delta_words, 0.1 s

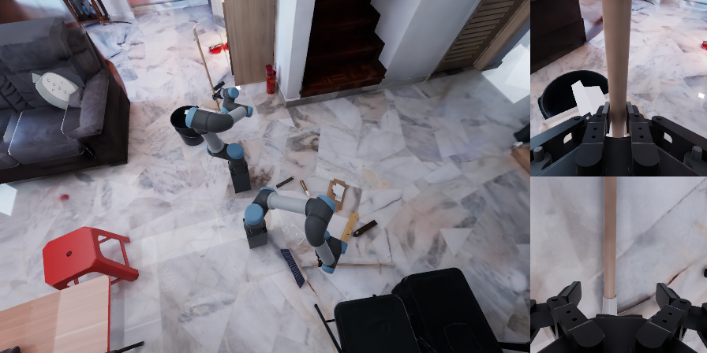R 381 1816 373, 1 93 -37, 1 -37 -93, 85. L -393 1328 1527, -62 56 55, 65 -4 76, 17. Camera 1918, 0 86 51, 100 0 0

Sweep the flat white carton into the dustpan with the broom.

R open 1 L down 2 tipaway 0 close 17
